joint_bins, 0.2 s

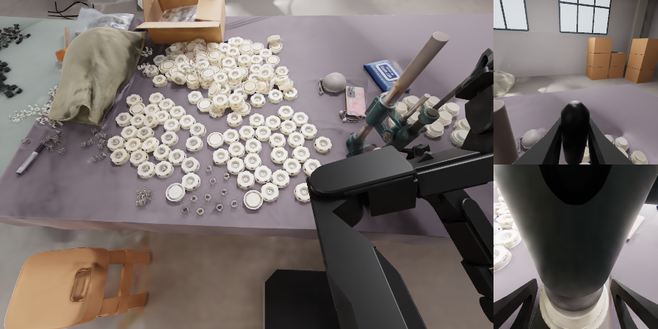R joints -19 10 22 -86 -18 12 30, 536 -53 89, 79 51 -34, 55 -84 1, 77. L joints 65 1 -67 88 29 57 -35, 583 -104 412, 96 -27 7, -28 -96 1, 26. Camera 191 357 699, 44 5 -90, 5 -100 -3

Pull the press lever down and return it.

128 128 128 128 128 128 128 199 131 129 142 116 146 119 123 0
